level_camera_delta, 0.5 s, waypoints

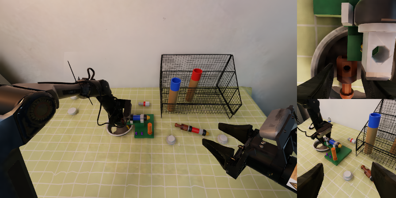R 171 310 159, -58 37 72, 78 3 62, 69. L -150 522 353, 18 98 3, 1 2 -100, 38. Camera 548, -2 73 69, 100 2 0

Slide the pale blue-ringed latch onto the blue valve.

R500501500500500500501 L452453525510484508499
